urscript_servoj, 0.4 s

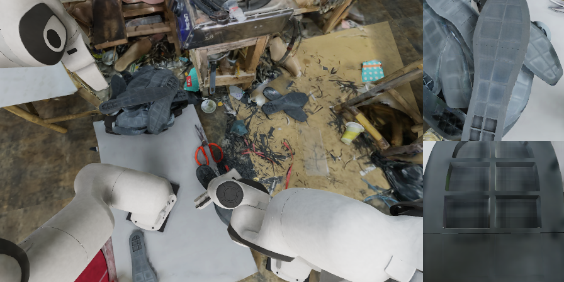R joints 87 5 -15 -163 -19 177 82, 97 66 149, 9 15 -99, 81 -58 -2, 72. L joints 5 -39 26 -144 17 107 103, 294 523 445, 0 0 -100, -62 -79 0, 77. Camera 41 66 922, 30 10 -95, 30 -95 0
servoj([1.5263, 0.0907, -0.2577, -2.8431, -0.3273, 3.0941, 1.4306]) # right
rq_move(21) # right
servoj([0.0861, -0.6868, 0.4489, -2.5152, 0.2948, 1.8626, 1.8051]) # left
rq_move(3) # left

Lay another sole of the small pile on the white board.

servoj([1.8957, 0.1120, -0.5086, -2.8107, -0.7385, 3.0649, 2.0675]) # right
rq_move(46) # right
rq_move(1) # left
